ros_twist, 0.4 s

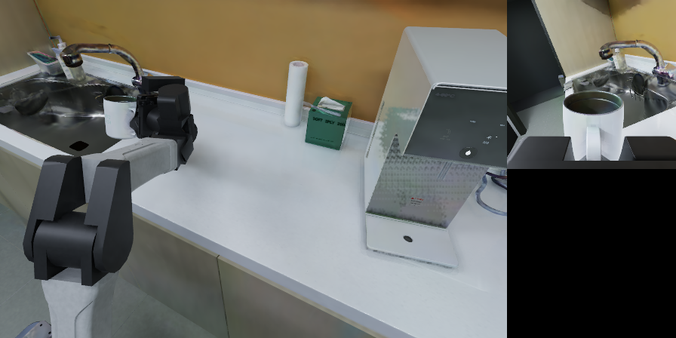R 471 339 168, 19 98 -2, 93 -19 -30, 11. Camera 70 -210 544, 67 36 -65, 47 -88 0

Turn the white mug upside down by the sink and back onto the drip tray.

twist: {linear: {x: 0.002, y: 0.001, z: -0.002}, angular: {x: 0.06, y: 1.96, z: 0.07}}
gripper: {position: 0.000}
